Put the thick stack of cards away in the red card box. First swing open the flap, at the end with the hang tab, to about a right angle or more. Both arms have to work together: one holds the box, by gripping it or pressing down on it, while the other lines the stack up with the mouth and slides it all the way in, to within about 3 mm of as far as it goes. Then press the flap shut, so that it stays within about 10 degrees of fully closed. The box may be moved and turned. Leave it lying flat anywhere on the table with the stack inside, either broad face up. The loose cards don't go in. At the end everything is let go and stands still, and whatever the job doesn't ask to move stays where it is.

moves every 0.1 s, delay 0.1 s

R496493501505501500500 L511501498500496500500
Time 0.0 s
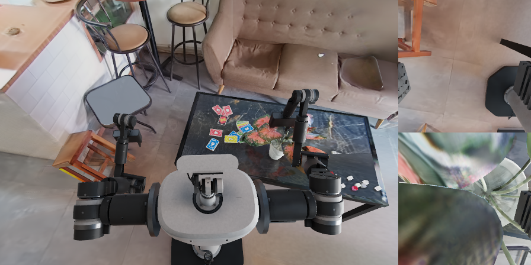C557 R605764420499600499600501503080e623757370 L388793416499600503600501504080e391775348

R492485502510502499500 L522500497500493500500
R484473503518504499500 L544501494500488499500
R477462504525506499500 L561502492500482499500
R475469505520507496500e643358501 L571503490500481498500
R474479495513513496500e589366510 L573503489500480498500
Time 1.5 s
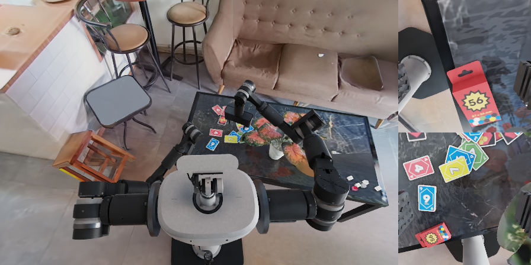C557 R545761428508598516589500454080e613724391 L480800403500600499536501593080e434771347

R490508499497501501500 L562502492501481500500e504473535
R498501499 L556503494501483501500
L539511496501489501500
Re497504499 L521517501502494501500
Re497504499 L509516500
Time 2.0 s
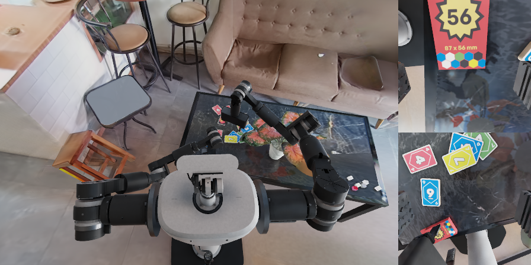C557 R542764429506599511588500452080e609727390 L511807399501600499502501600080e437759361

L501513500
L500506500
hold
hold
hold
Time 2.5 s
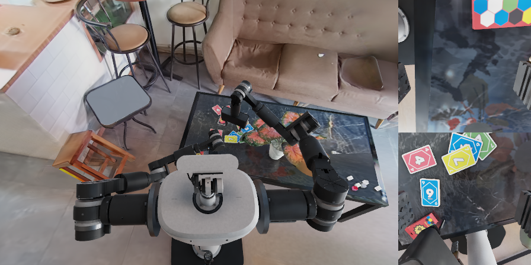C557 R541764429506599511588500452080e609728390 L511810400501600500501500600080e437759361

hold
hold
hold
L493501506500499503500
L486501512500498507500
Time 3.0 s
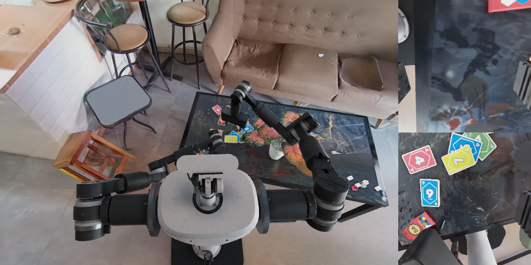C557 R541764429506599511588500452080e609728390 L511810400500600500502500600080e437758362

L477501521500496511500
L469501530501494514500
L474500526501495512500
L482498519501496508500
L491498511501498504500
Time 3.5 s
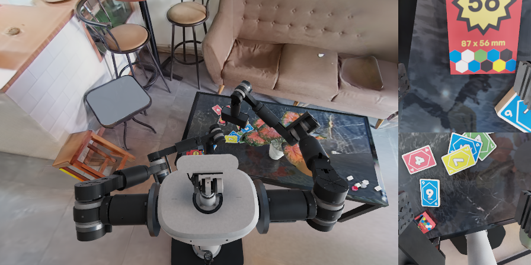C557 R541764429506599511588500452080e609728390 L497811411479598498493501600080e437749370

L498499503
hold
hold
hold
L499504502
L497507504
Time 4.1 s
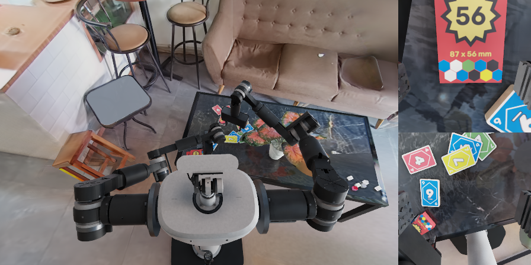C557 R541764429506599511588500452080e609728390 L496811412478598498493500600080e437747371

L496513505
L497517504500499500500
L497514501
L498510500
L499505500500500500460
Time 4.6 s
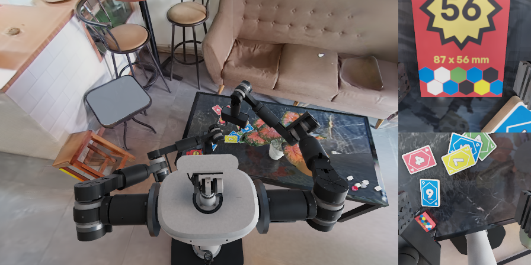C557 R541764429506599511588500452080e609728390 L496817414478598499492500600080e437747371

L500502500500500500460
L500501500500500500460
L500500499500500500460
L500500500500500500460
L500500500500500500460
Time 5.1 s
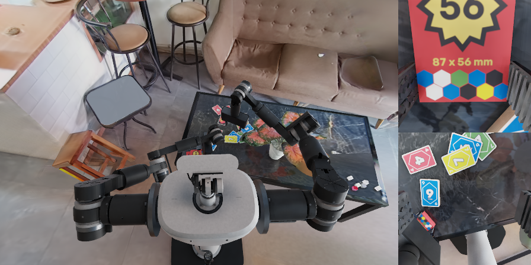C557 R541764429506599511588500452080e609728390 L495818414478598499492500600061e437748371

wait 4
L499497500500503500490
L498494500500505500490
L496490501500511500490e498509493
L494486501500517500490e497513491
L493492497499524500490
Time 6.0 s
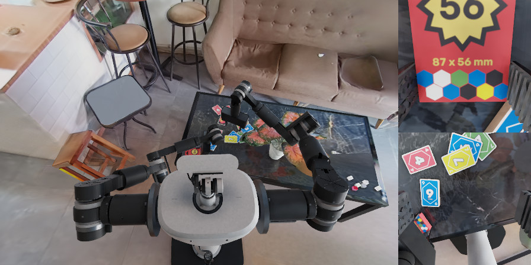C557 R541764429506599511588500452080e609728390 L493814414478597502509500600061e434751369

L490496498500532500490
L484499500500535500490e474521493
L483501501500537500490e473524489
L486503497499537499490
L484502499500537500490
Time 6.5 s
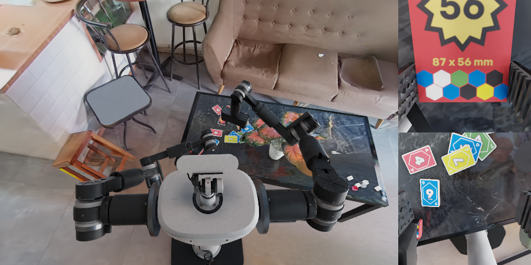C557 R541764429506599511588500452080e608728390 L488812414484598514566500575061e424758367

R493506500500503500500 L481501501501537501490e467516492
R487512501499505501500 L483501500501537500490e468517490
R475524501498508502500 L485503497500537500490
R466533501497512502500 L483502499500537500490
R461537499496512502500 L482501501500537500490e465506496
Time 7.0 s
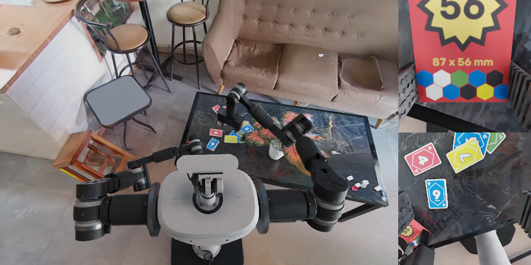C557 R532773430506599509581501441080e600732389 L480813413500598522600499502061e404764365

R459537500497512502500 L482501501500536501490e468506494
R459537500497513502500 L483501498500536500490
R459537499496513503500 L483501499500537500490
R459538499496512503500e459512486 L481502502501534501490e475501495
R459537499497513503500e458509486 L483503503501531501490e483507489
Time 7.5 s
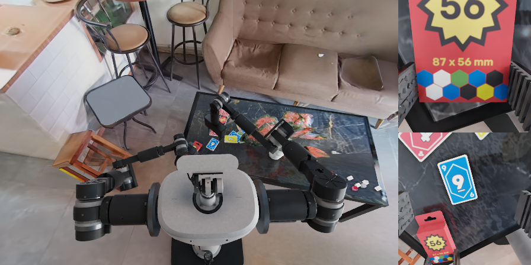C557 R512793431503600503563500422080e581737383 L472813413514597518575501434061e387763365

R460535495497511503500 L491510498499522499490
R466533494498508502500 L492512500499516500490
R473528492499504502500 L493513500499511502490e506511488
R479524489 L495511501499505503490e516517484
R486517491 L502508497497502502490
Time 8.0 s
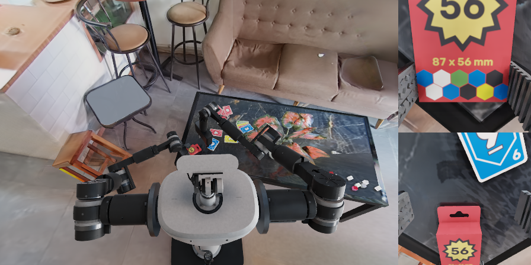C557 R497809429500600500552500415080e567740378 L468818413517598512554501416061e384766361

R491511493 L502504499498501502490
R496505497 L501502500e512509492
Le510509490
L502502497
hold
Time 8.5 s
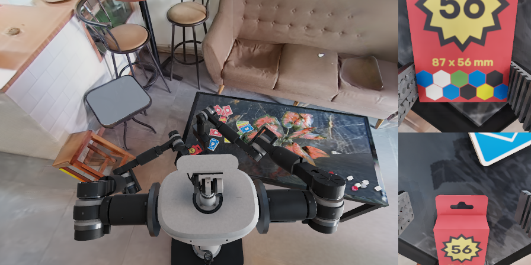C557 R494812427499600500552500415080e563740376 L469818413515598510552501415061e389769358

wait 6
L500502499
hold
hold
R498503499500501500492
R496506498500501500492
R492511496
R489515495
R490512495
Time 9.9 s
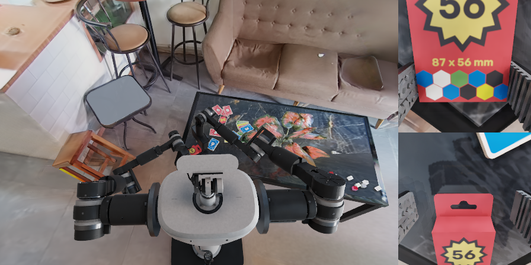C557 R491817426500600500552500414073e561740375 L469818413515598510552501415061e389769358

R493508497
R496503499
R499500499
hold
hold
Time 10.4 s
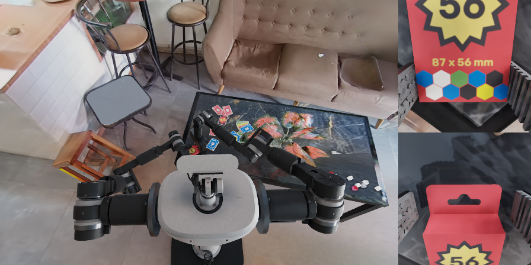C557 R489819425500600500551500414073e558740374 L469818413515598510552501415061e389769358

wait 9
R498502499500500500493
R496504498500500500493
R497503498
hold
hold
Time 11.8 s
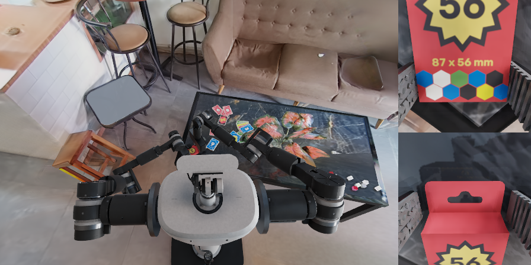C557 R488820425500600500552500414067e557739374 L469818413515598510552501415061e389769358

hold
R500500500500500500495
R500500500500500500495
R500500500500500500495
R500500500500500500495
R500500500500500500495
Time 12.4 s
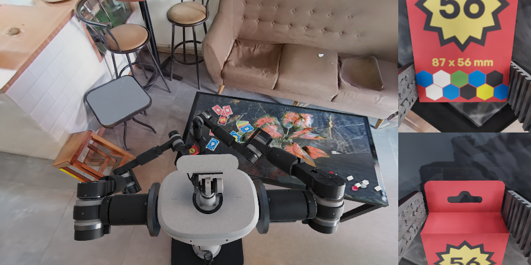C557 R488820425500600500552500414060e557739374 L469818413515598510552501415061e389769358

R500500500500500500495
R500500500500500500495
R500500500500500500495
R500500500500500500495
R502500501500500500509
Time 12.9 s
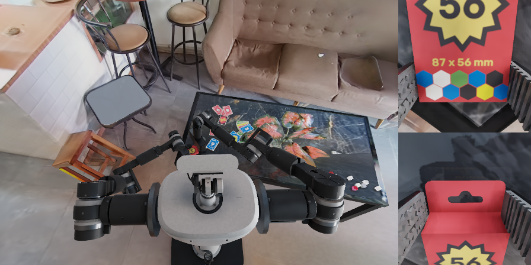C557 R488820425500600500552500414058e558739374 L469818413515598510552501415061e389769358

R504500502
R505499503
R505498503
R505496503
R505495502
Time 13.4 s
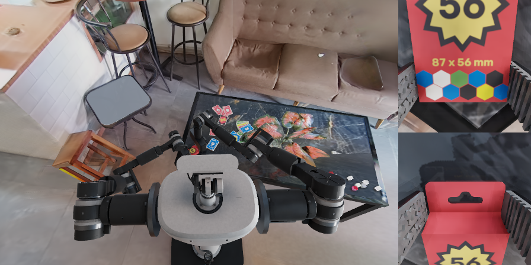C557 R489820425499600500552500414058e558740374 L469818413516598510552500414061e389770358

R504495503
R502495502
R501497501500500500514
R501499501500500500514e501496503
hold
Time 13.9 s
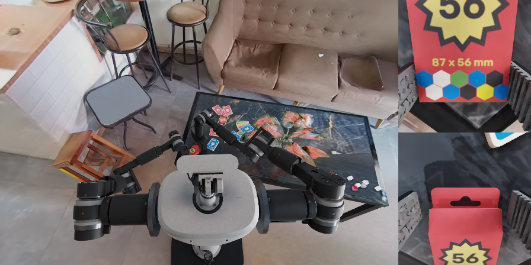C557 R490817425499600499552500415072e560740375 L469818413516598510552500414061e389770358

R502500502
hold
hold
R498502499
R497504498
R496504498
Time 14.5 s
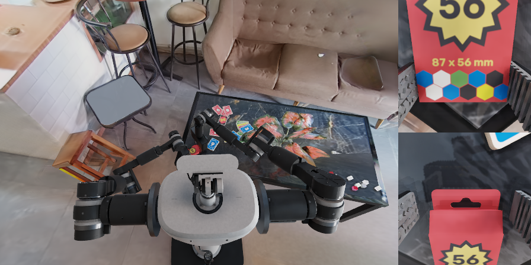C557 R490818426499600500552500414072e560739375 L469818413516598510552500414061e389770358

R496504498
R498502499
hold
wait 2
R501501499500500500495
R501502498500500500495
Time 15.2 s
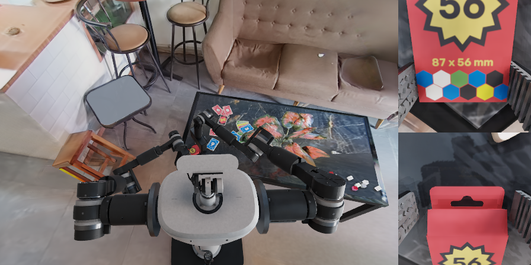C557 R490819426500600500552500414070e559739375 L469818413516598510552500414061e389770358

R500502499500500500495
R500500500500500500495
R500500500500500500495
R500500500500500500495
R500500500500500500495
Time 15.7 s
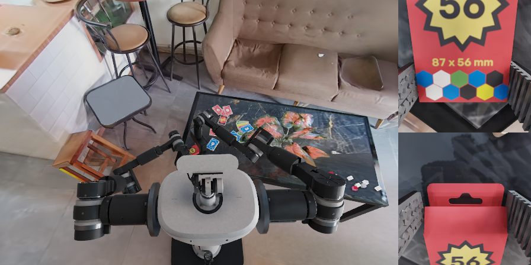C557 R489819425499600500552500415061e559739375 L469818413516598510552500414061e389770358

R500500500500500500495
R501500500500500500495
R500500500500500500495
R500500500500500500495
R503497502500500500509
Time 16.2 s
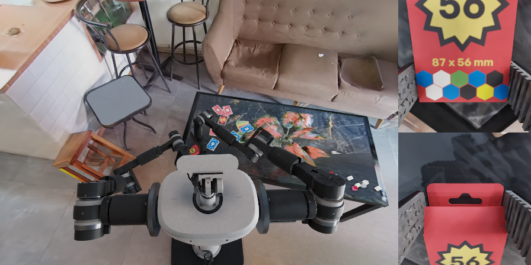C557 R489819425499600500552500415058e559739375 L469818413516598510552500414061e389770358

R506495504
R504494502
R502493501
R500493500
R498493499
